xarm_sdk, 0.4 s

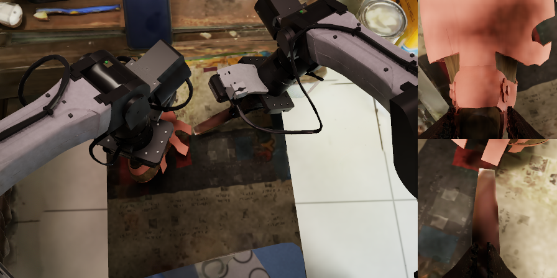R 318 -32 50, -26 56 -79, 91 41 -1, 9. L 234 123 88, -1 1 -100, -33 -94 -1, 39. Camera 0 -3 860, 31 2 -95, 0 -100 -2
right.set_servo_cartesian([317.8, -31.7, 49.7, -179.1, -38.2, 113.6])
right.set_gripper_position(82)
left.set_servo_cartesian([234.0, 123.4, 88.1, -179.7, 0.9, -19.1])
left.set_gripper_position(352)

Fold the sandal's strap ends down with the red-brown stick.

right.set_servo_cartesian([299.3, -10.9, 57.7, -179.9, -38.6, 118.1])
right.set_gripper_position(0)
left.set_servo_cartesian([208.9, 98.6, 88.1, -179.6, 0.9, -12.6])
left.set_gripper_position(0)
